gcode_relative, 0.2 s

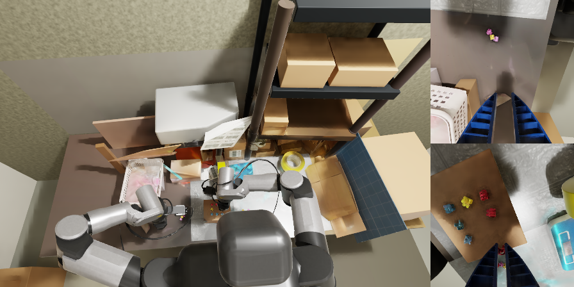R 322 -15 102, -1 0 -100, 92 -40 -1, 8. L 256 284 170, 0 0 -100, -99 -11 0, 19. Camera 12 51 1300, 49 -3 -87, -7 -100 -1

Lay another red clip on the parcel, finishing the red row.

T1 G91 G1 X4.5 Y13.8 Z-13.1 A-0.1 B-0.1 C0.1 S1.7
T2 G91 G1 X0.0 Y0.0 Z0.0 A0.0 B0.0 C0.0 S18.9
